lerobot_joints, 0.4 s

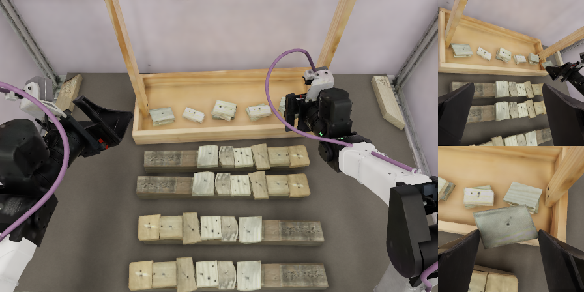R joints 11 106 68 14 -1 -1, 523 -202 140, 88 19 -43, 21 -98 -1, 73. L joints -4 59 57 -9 14 -33, 355 225 336, 93 -30 -20, -13 -81 57, 88. Camera -20 6 875, 51 1 -86, 1 -100 -1
{"right_j1.pos": 11.0, "right_j2.pos": 105.9, "right_j3.pos": 67.7, "right_j4.pos": 14.0, "right_j5.pos": -0.5, "right_j6.pos": -0.8, "right_grip.pos": 83, "left_j1.pos": -3.7, "left_j2.pos": 58.6, "left_j3.pos": 57.4, "left_j4.pos": -9.5, "left_j5.pos": 13.7, "left_j6.pos": -33.1, "left_grip.pos": 100}

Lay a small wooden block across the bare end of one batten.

{"right_j1.pos": 8.7, "right_j2.pos": 94.7, "right_j3.pos": 56.1, "right_j4.pos": 14.9, "right_j5.pos": -17.8, "right_j6.pos": -9.6, "right_grip.pos": 36, "left_j1.pos": -3.7, "left_j2.pos": 58.6, "left_j3.pos": 57.4, "left_j4.pos": -9.5, "left_j5.pos": 13.7, "left_j6.pos": -33.1, "left_grip.pos": 100}
